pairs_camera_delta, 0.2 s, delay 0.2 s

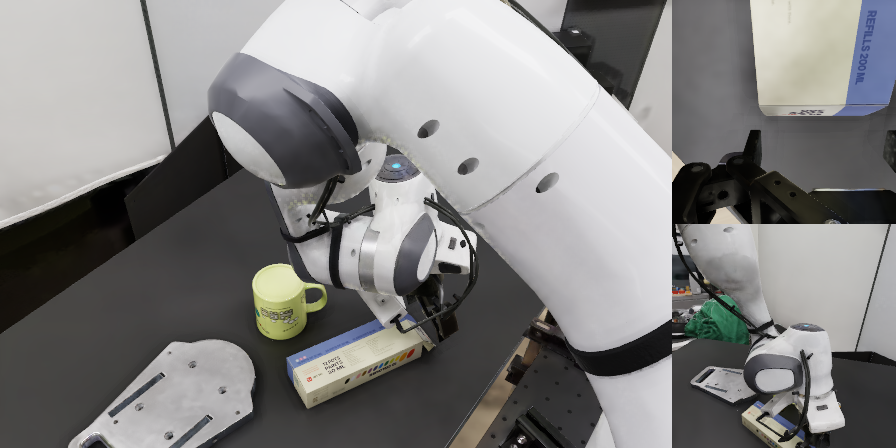R 152 158 1053, 21 67 71, -46 -57 68, 88. Camera 851, 0 -74 -67

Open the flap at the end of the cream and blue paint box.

position x=-4 y=-3 z=-8 rotation rx=-9.4 ry=-14.1 rz=+15.1 grip=+1
